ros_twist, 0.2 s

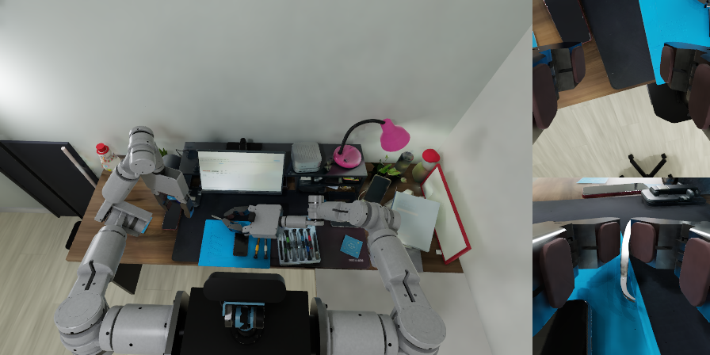R 540 170 32, 17 94 -30, 98 -19 -4, 16. L 470 329 245, 0 0 -100, -33 -95 0, 89. Camera -104 -39 1334, 57 1 -82, 3 -100 1

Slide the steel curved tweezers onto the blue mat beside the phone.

right_twist: {linear: {x: -0.039, y: 0.039, z: -0.001}, angular: {x: 0.00, y: 0.00, z: 0.00}}
right_gripper: {position: 0.016}
left_twist: {linear: {x: 0.000, y: 0.002, z: 0.001}, angular: {x: 0.00, y: 0.00, z: 0.00}}
left_gripper: {position: 0.092}
